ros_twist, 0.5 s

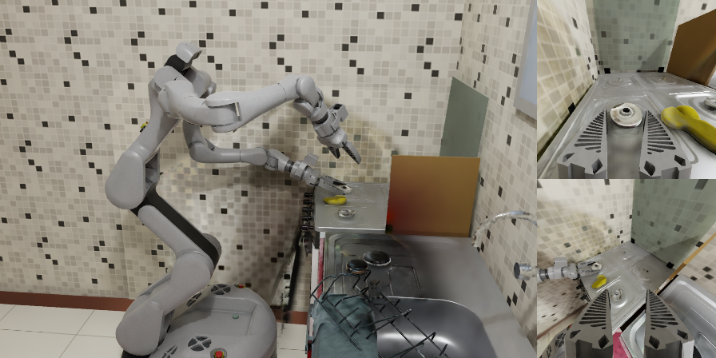R 604 -42 275, 42 54 -73, 79 -61 0, 82. L 598 326 15, 93 -13 -33, -14 -99 0, 83. Base. Camera 536 -1796 825, -12 93 -34, 99 13 0

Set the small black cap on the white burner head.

right_twist: {linear: {x: 0.000, y: 0.000, z: 0.000}, angular: {x: 0.00, y: 0.00, z: 0.00}}
right_gripper: {position: 0.083}
left_twist: {linear: {x: 0.002, y: -0.005, z: 0.030}, angular: {x: 0.00, y: -0.01, z: -0.01}}
left_gripper: {position: 0.085}
cmd_vel: {linear: {x: 0.000, y: 0.000}, angular: {z: 0.000}}
